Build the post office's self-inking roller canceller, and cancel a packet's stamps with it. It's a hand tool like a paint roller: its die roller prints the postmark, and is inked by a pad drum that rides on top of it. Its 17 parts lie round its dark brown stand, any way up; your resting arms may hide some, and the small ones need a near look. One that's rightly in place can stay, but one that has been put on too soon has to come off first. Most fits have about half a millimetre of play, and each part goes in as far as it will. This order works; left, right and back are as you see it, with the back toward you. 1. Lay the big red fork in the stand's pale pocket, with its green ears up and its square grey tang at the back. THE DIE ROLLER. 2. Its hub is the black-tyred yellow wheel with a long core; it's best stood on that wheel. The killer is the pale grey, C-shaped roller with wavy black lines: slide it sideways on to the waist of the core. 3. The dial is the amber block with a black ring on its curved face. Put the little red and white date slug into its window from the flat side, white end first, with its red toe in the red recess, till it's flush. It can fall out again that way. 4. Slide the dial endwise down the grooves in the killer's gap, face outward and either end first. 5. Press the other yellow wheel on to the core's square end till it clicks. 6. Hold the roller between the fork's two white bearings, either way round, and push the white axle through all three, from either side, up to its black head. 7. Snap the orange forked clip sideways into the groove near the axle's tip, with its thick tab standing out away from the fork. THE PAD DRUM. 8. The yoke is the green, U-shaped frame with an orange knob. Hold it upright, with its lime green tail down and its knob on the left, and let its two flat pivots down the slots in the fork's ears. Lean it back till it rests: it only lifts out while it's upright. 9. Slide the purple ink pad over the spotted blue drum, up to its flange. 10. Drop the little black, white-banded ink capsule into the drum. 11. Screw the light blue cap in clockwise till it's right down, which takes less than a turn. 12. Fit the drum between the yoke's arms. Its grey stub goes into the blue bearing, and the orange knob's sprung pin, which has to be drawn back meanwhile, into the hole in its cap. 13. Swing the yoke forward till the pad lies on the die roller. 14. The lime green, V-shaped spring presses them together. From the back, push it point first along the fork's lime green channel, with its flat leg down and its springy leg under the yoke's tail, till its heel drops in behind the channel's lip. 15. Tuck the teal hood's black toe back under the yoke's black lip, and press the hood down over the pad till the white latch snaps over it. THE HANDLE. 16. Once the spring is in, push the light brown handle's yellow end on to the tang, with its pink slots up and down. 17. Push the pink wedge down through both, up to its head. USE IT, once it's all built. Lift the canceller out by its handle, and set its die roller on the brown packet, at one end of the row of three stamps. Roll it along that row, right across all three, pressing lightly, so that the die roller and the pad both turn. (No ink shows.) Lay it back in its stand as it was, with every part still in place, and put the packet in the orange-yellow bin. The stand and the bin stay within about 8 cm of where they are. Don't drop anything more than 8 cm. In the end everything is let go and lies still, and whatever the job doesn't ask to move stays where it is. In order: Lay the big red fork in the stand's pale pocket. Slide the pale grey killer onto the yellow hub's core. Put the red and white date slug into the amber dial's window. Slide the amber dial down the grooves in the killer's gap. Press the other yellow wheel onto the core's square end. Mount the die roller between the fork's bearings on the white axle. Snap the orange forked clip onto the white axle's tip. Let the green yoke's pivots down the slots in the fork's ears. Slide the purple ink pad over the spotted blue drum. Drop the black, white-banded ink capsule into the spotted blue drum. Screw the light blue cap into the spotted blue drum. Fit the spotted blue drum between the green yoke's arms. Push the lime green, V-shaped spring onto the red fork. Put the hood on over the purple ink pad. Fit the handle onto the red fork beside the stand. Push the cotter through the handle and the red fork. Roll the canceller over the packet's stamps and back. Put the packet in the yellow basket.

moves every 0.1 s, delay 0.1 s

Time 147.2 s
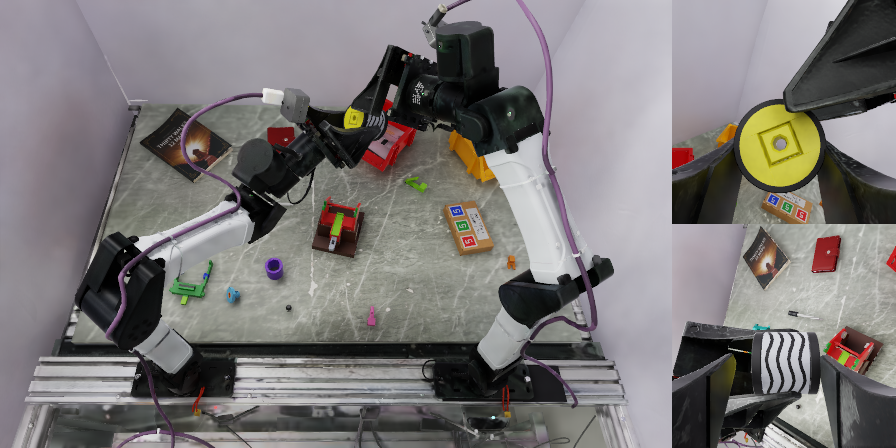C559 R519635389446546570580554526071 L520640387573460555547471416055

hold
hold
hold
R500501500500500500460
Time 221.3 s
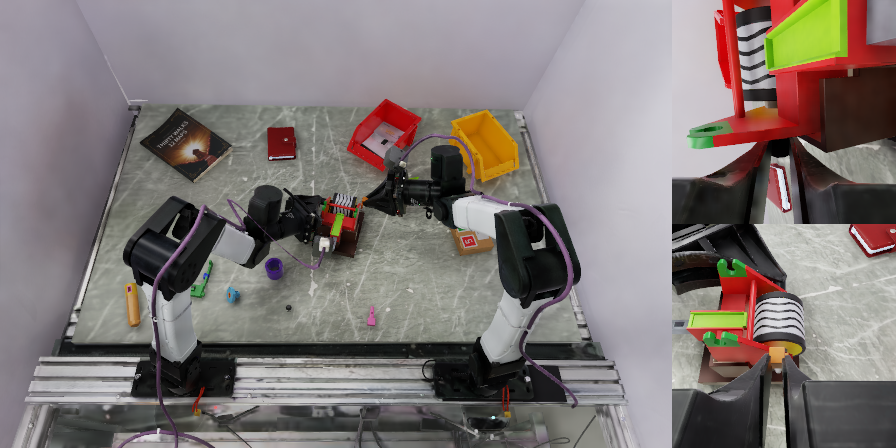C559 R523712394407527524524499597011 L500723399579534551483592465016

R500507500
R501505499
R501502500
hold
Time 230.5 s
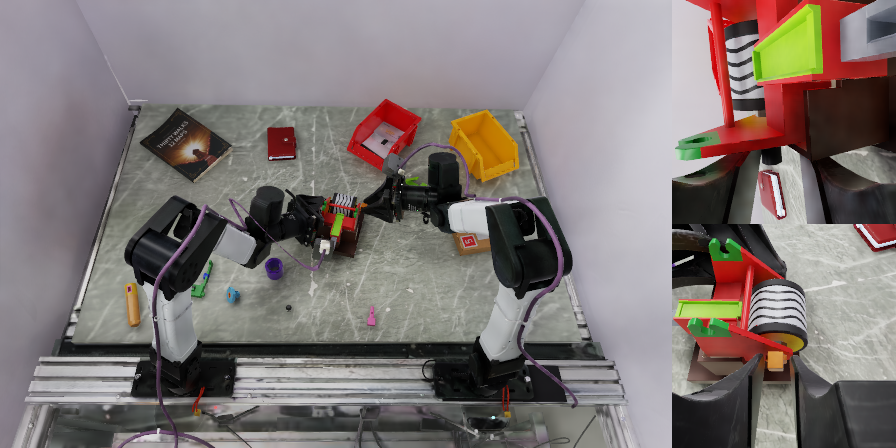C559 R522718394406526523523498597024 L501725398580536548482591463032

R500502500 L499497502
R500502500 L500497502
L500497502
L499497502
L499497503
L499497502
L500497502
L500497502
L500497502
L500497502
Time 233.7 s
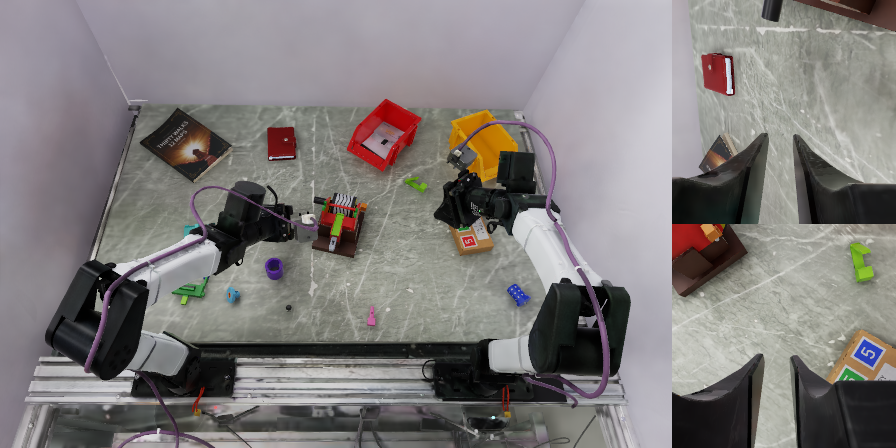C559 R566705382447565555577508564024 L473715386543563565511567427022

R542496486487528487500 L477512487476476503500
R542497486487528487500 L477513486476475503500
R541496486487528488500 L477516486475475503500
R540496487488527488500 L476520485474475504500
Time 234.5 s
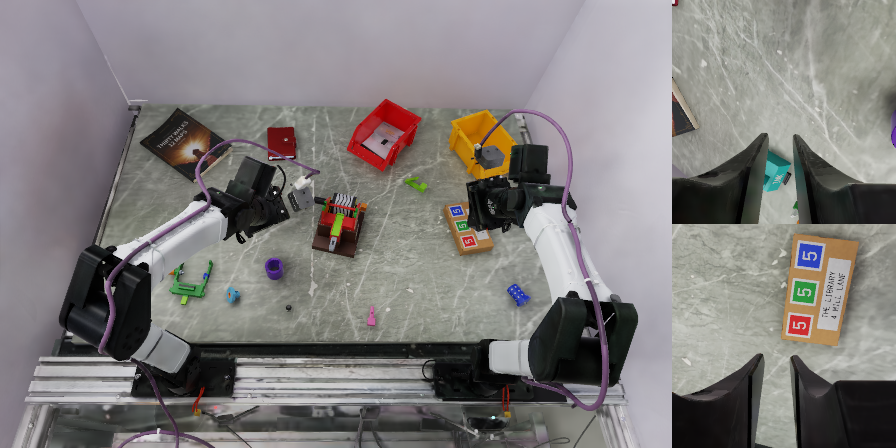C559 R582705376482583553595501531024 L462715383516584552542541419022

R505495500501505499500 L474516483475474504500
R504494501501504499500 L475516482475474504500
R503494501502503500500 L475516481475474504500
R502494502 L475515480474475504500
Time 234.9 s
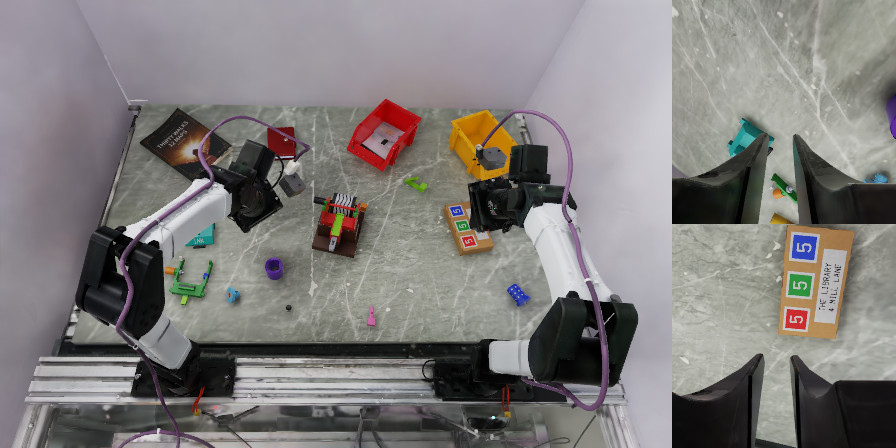C559 R583704376485584553596500528024 L457717382505592539560528425022

R501496501 L475515479474475504500
R500497501 L475514478474475504500
L476514477474475504500
L477513476474475504500
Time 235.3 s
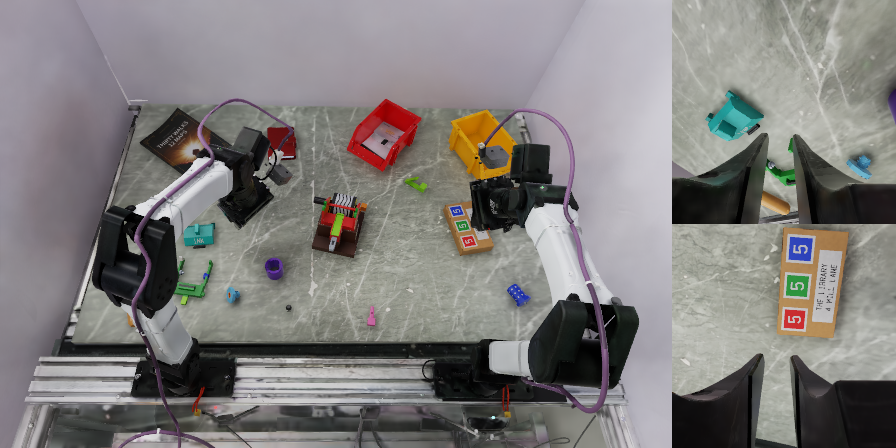C559 R583704376485583554596500527024 L451718381497597522575517436022

L479513476474476504500
L480513475473476503500
L481513473473476503500
L482513472472476502500
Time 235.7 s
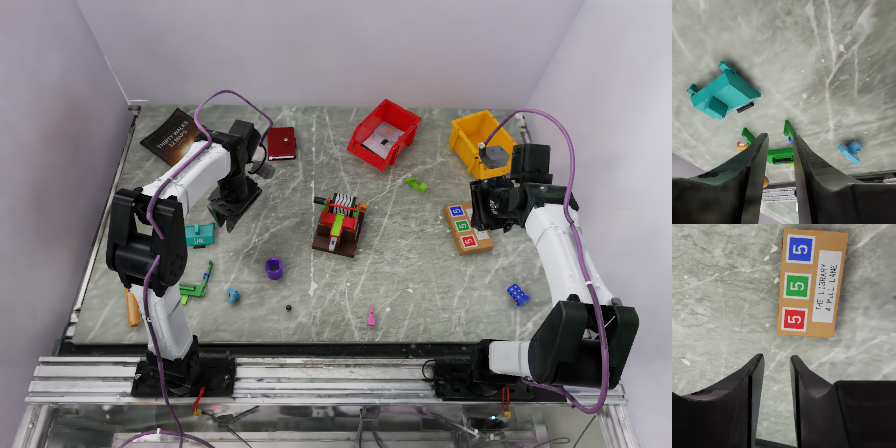C559 R583704376485583554596500527024 L445721380491599505587511452022

L483513471472475502500
L484513469472475501500
L486515468474478501500
L489514468476481501500
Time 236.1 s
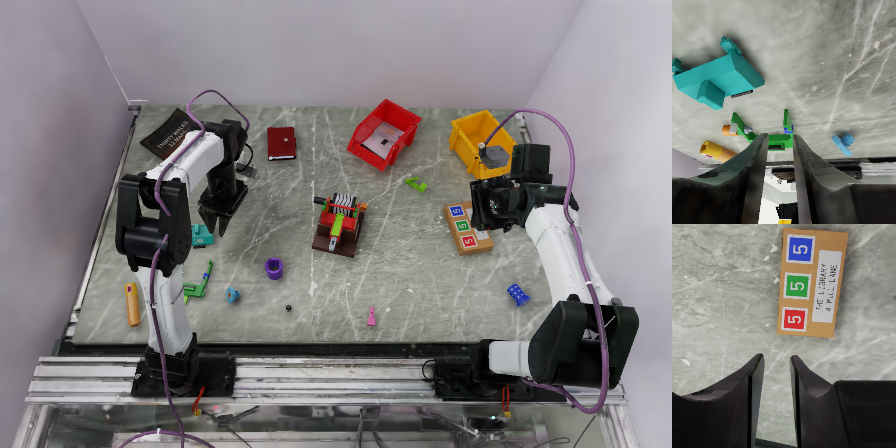C559 R583704376485583554596500527024 L439724377490599486595505470022

L493512471479485500500
L497509475482489500500
L499508477485492500500
L500508478487494500500
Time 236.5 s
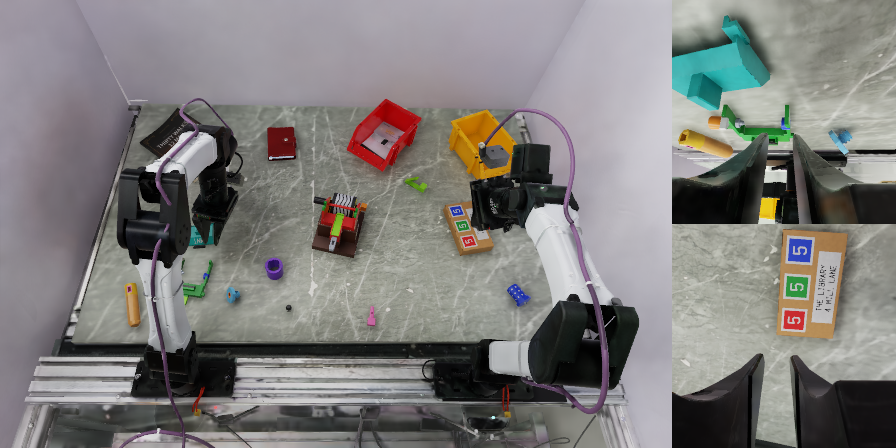C559 R583703376485583554596500527024 L437727374491597477598504480022

L500509478488496500500
L500511476488496499500
L499514475488496499500
L499512476488496499500
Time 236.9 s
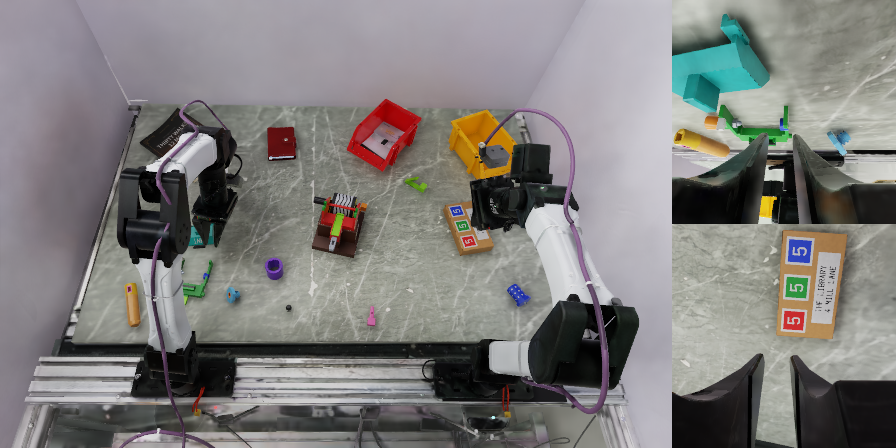C559 R583703376485583554596500527024 L437729372492597476598504481022

L500509480489497500500
L501506482490497500500
L501506481490497500500
L501506481490497500500
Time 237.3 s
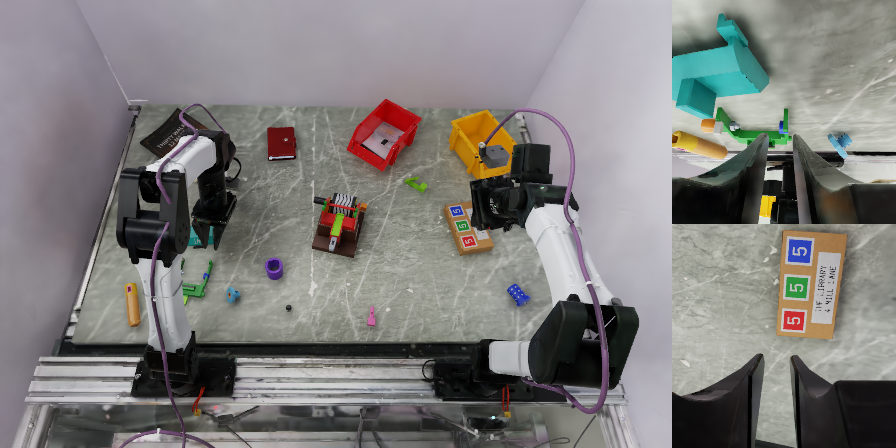C559 R583703376485583554596500527024 L436730372492597475598504482022

L501505481489498500500
L500504482490498500500
L500503485491499500500
L500501488493499500500
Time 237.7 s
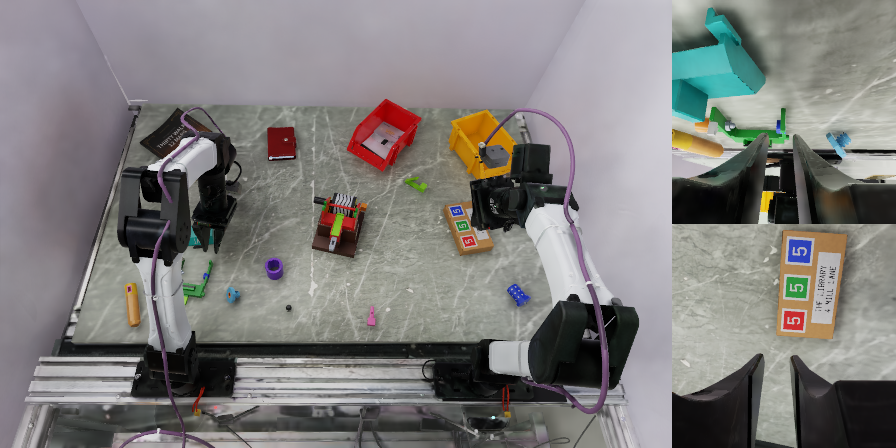C559 R583703376485583554596500527024 L437731369492595470599503484022

L500499493496499500500
L500499497
hold
hold
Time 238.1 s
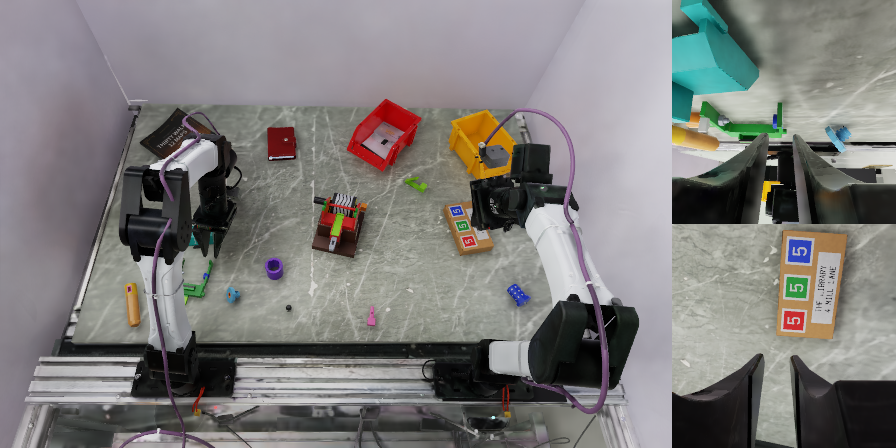C559 R583703376485583554596500527024 L437731367492594466599502484022

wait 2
L499506497
L498511495
L498511495
L498511500503500499500
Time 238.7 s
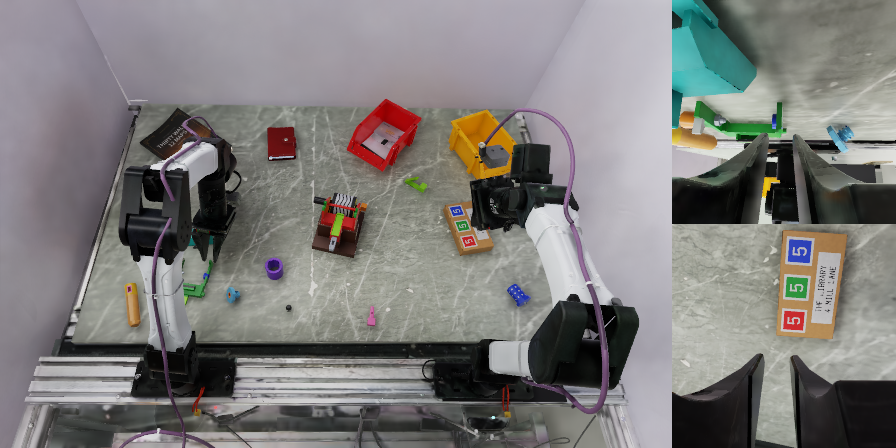C559 R583703376485583554596500527024 L436733363492592462599502485022

L499510504505500499500
L499511504505500499500
L500508505505500499500
L501507506506501499500
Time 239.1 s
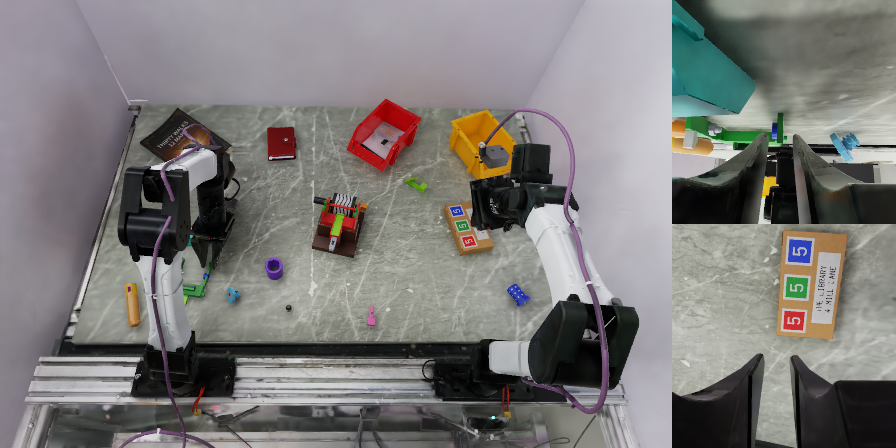C559 R583703376485583554596500527024 L435736362493592462599502486022

L500507506506501499500
L500508504505501499500
L500505505505501499500
L500503508506501499500
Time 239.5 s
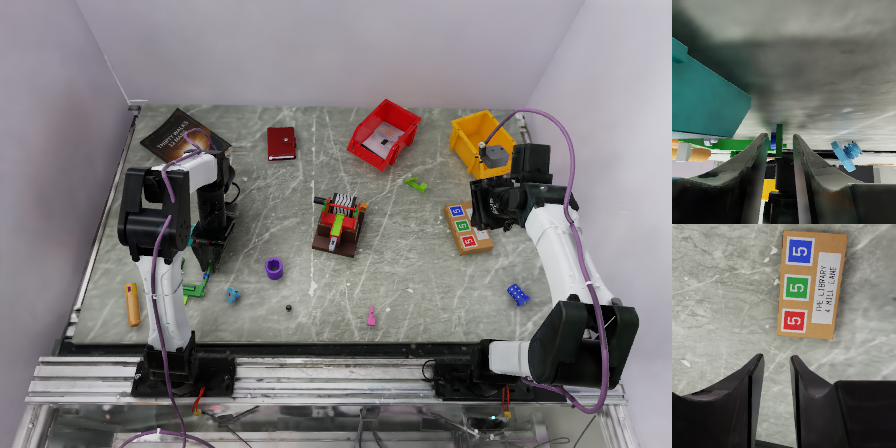C559 R583703376485583554596500527024 L435738361493592461599502486022

L501501509506501499500
L501500509506501499500
L501499508505501499500
L501499507505501500500
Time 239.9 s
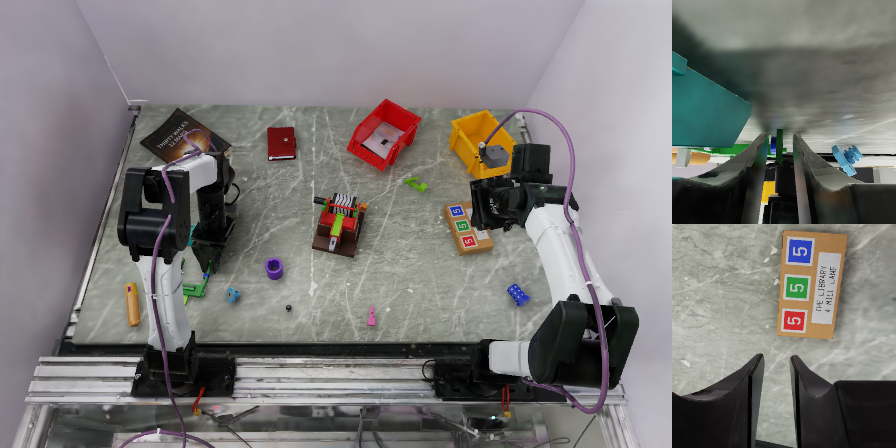C559 R583703376485583554596500527024 L435739361493592462599502486022

L500498507505501500500
L500498506504501500500
L500498506504501500500
L500498505503501500500
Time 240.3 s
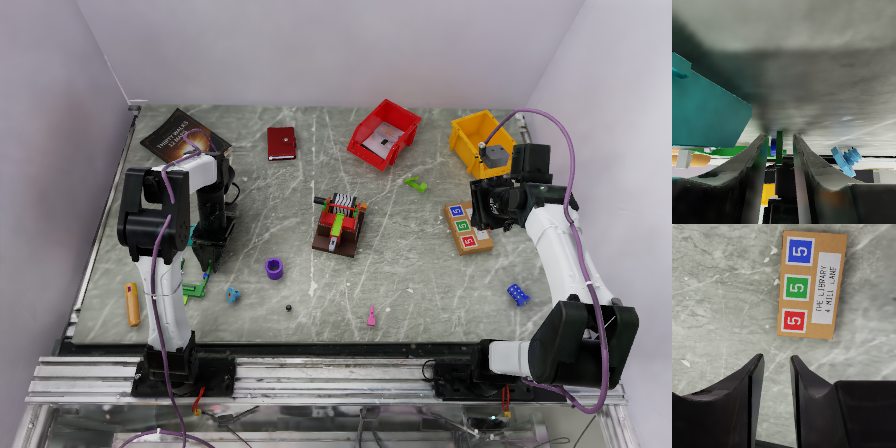C559 R583703376485583554596500527024 L435739362493593464599502486022

L500498503
hold
hold
hold
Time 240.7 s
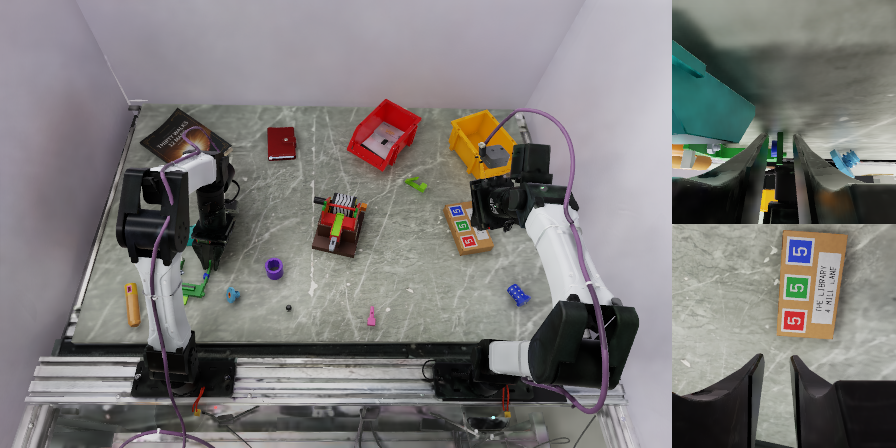C559 R583703376485583554596500527024 L435739363493594467599502486022

hold
hold
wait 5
L500499499500500500477
L500499499500500500477
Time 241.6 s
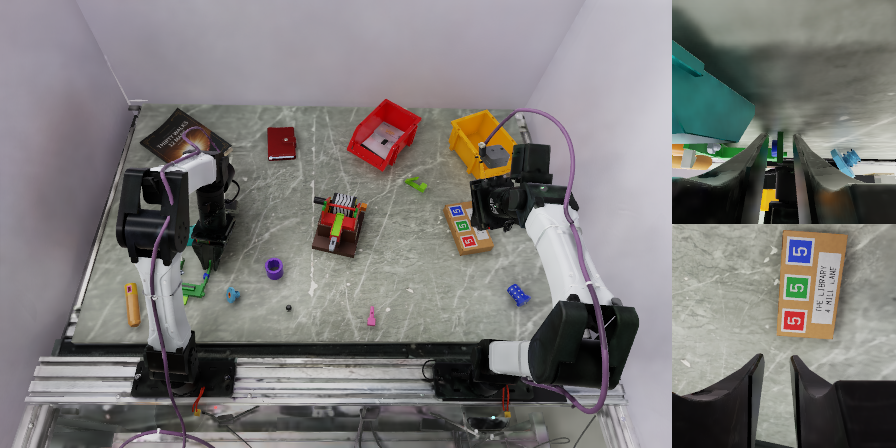C559 R583703376485583554596500527024 L435739363493594466599502486014

L500499500500500500486
hold
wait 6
L500491500
L500482500
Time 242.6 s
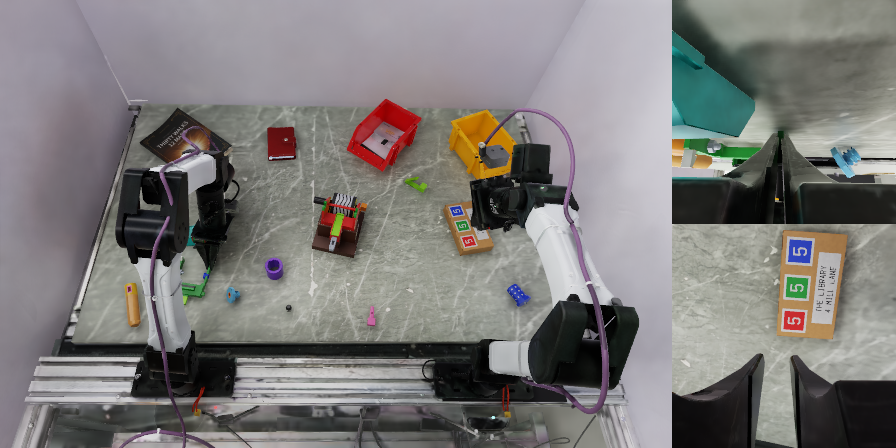C559 R583703376485583554596500527024 L435738363493594466599502486004

L502469501501500500496
L505457505504500499496
L515445509511500498496
L525437510515500497496
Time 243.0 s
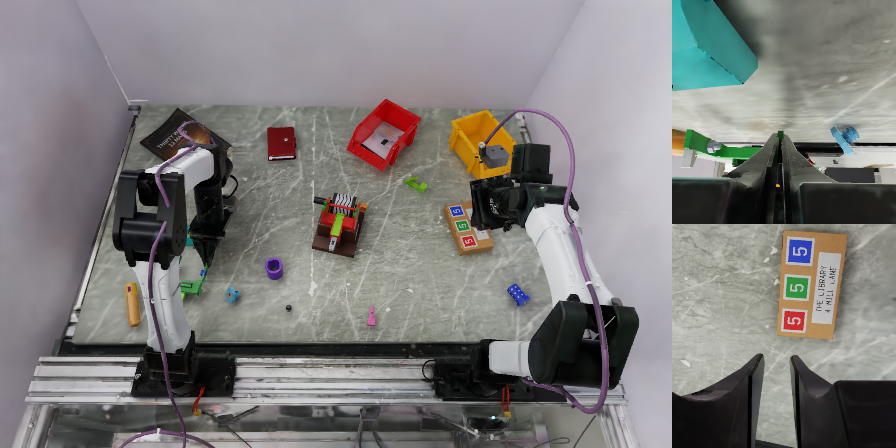C559 R583703376485583554596500527024 L435729363493595468599502485004

L538436510519501496496
L548437512522500495496
L553445513523499494496
L554451514524498493496
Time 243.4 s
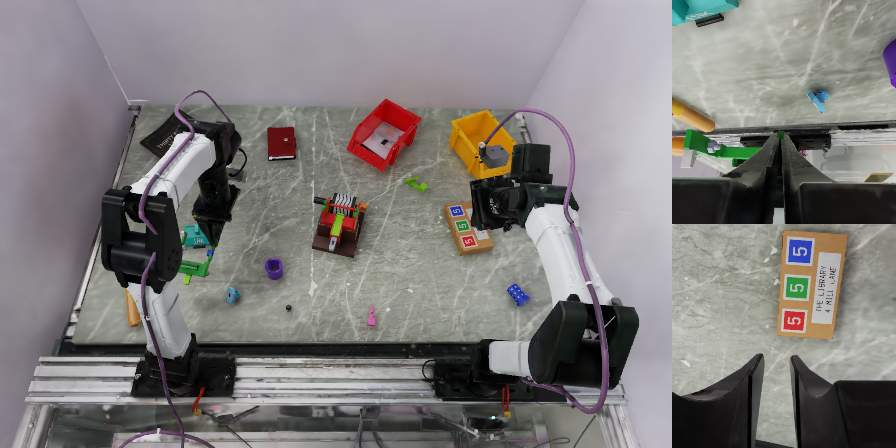C559 R583703376485583554596500527024 L446709366495599490598503481004

L553456517525497493496
L553459519526497492496
L554460523528497492496
L554461526530496492496
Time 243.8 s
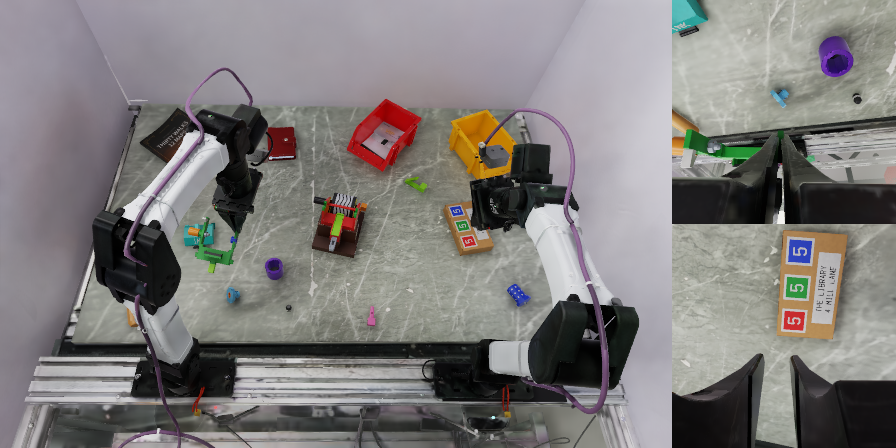C559 R583703376485583554596500527024 L461697366501600510598501478004

L554462530532496492496
L554462533534496491496
L553463535534496490496
L553463536534496490496
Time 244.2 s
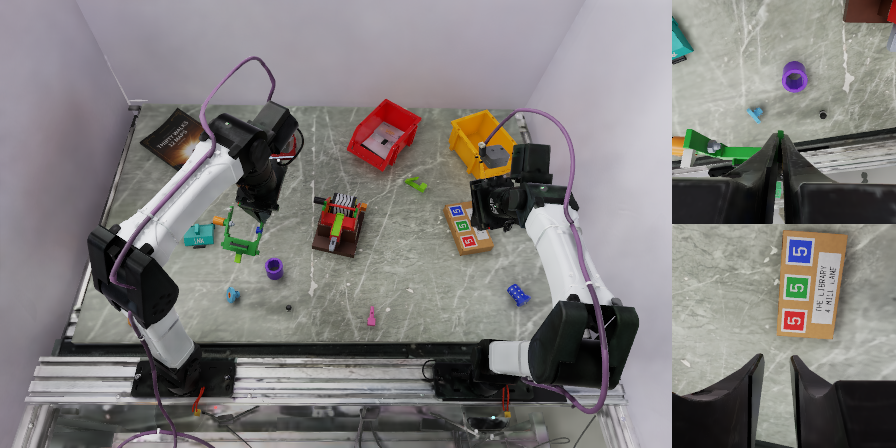C559 R583703376485583554596500527024 L474689368506595532597503475004

L544468534529495490496
L545467534530495489496
L547466534531495488496
L541468531528496489496
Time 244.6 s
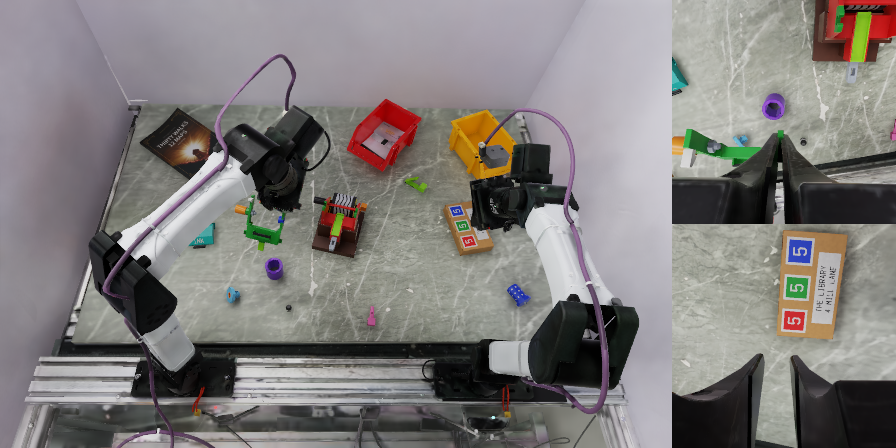C559 R583703376485583554596500527024 L484684372509586550597504475004

L546468530529497488496
L547469531530496488496
L540474528526496489496
L545476527528497488496
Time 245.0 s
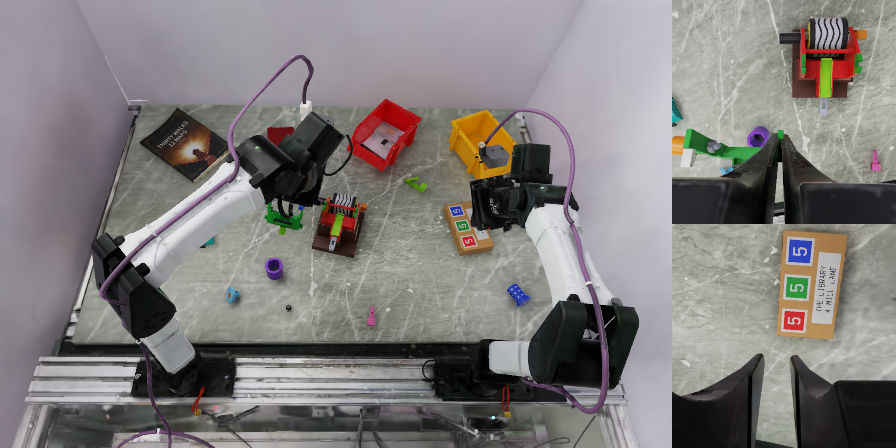C559 R583703376485583554596500527024 L495679376514574566596505473004

L548477528530496488496
L540479525526496488496
L546480525528497487496
L547483527529498487496
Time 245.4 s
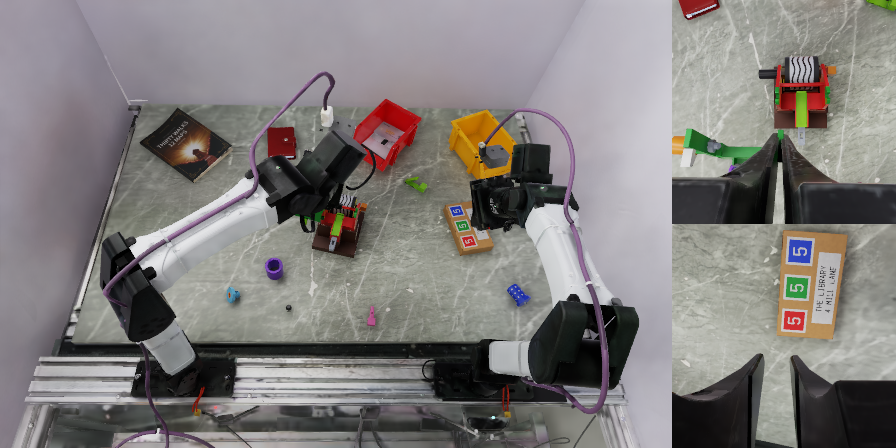C559 R583703376485583554596500527024 L504678378518561577596505474004

L540485524525497489496
L538492521523498489496
L533496520520498489496
L528505519517497491496
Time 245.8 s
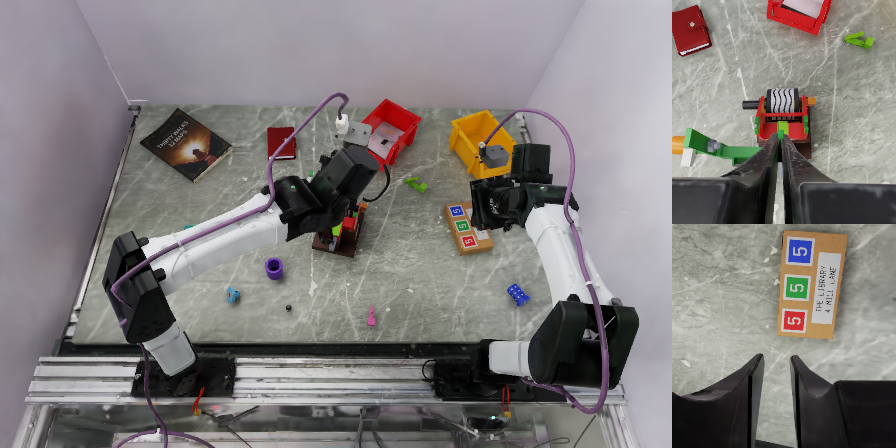C559 R583703376485583554596500527024 L512679382521546586596505474004

L524508515513498492496
L522505513511498492496
L519506512510498492496
L517504510508498493496
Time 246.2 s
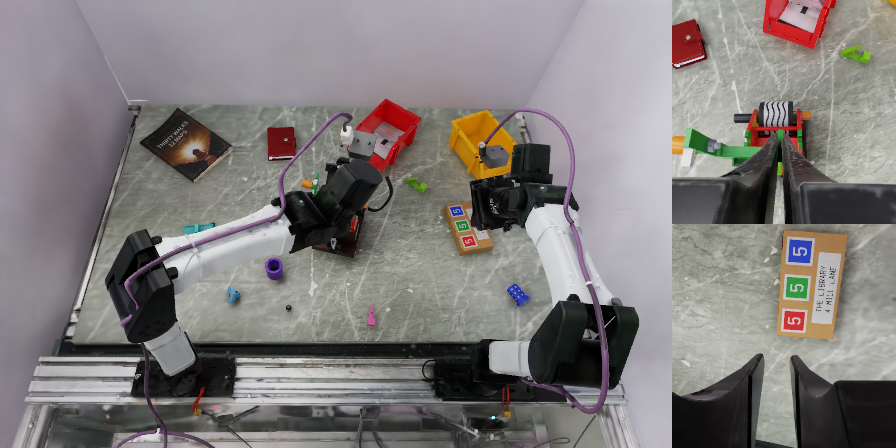C559 R583703376485583554596500527024 L514683383521541589597505475004

L517504509507499494496
L516504508506499494496
L515506507506499494496
L514509506505499495496
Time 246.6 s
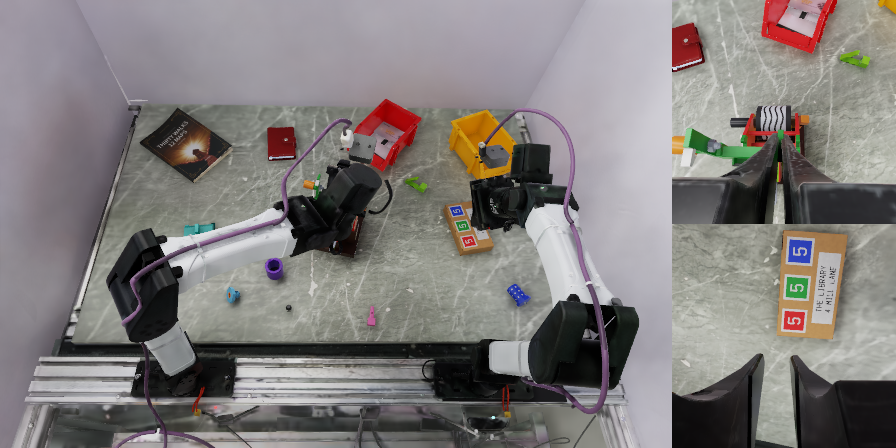C559 R583703376485583554596500527024 L515685384522539590597504475004

L514510506505499495496
L514507506505499495496
L514504506505499495496
L514501506505499495496
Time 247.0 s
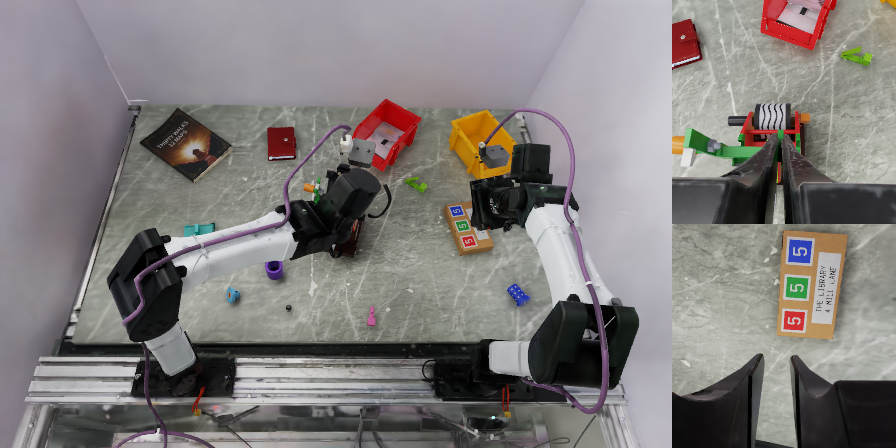C559 R583703376485583554596500527024 L515687384521539590597504475004

L514500506505499495496
L513500506505499495496
L513500506505499495496
L512500505504499496496
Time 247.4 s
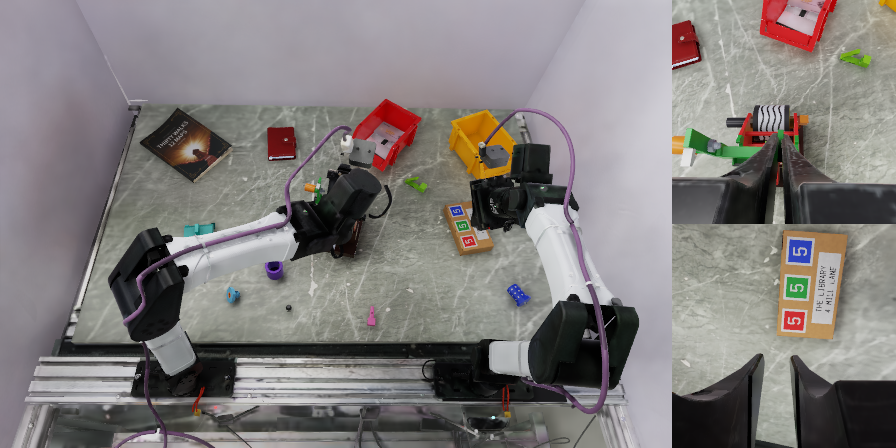C559 R583703376485583554596500527024 L516688384521538590597504475004

L509497504504499496496
L506492504503499495496
L504491504503500495496
L502493503502500497496
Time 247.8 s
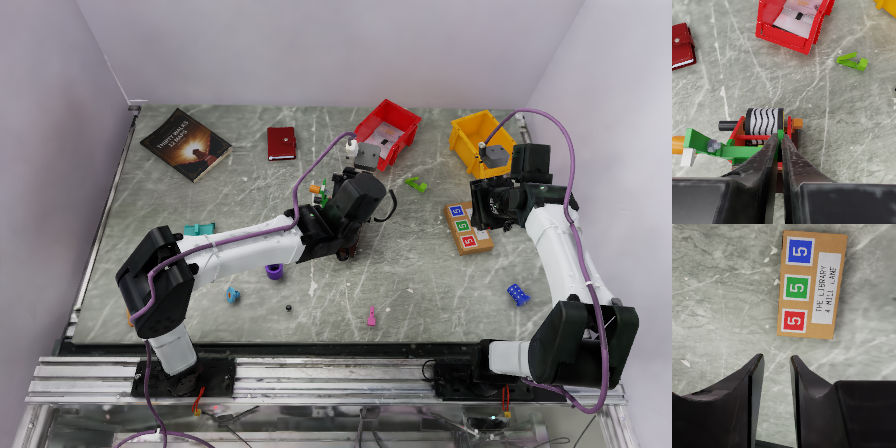C559 R583703376485583554596500527024 L518688385522535591597503476004

L501496502
hold
hold
hold
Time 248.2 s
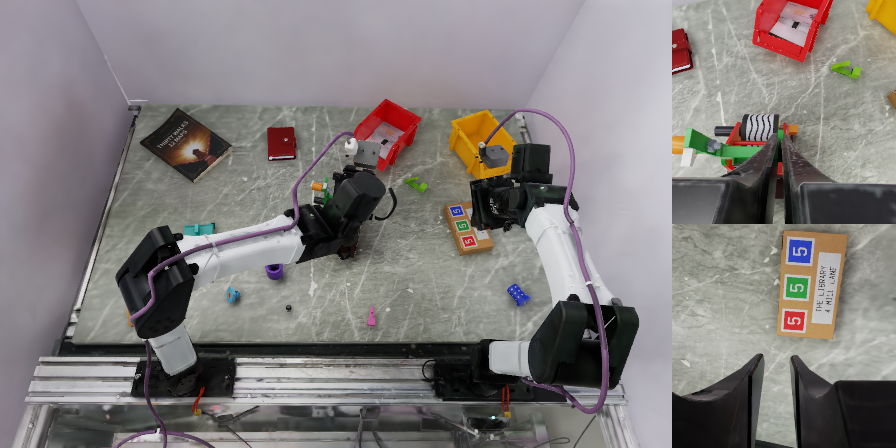C559 R583703376485583554596500527024 L519687385522533592597501476004

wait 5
L499504499
L499507499
L499509499
L500509500
L502507500
L502510500
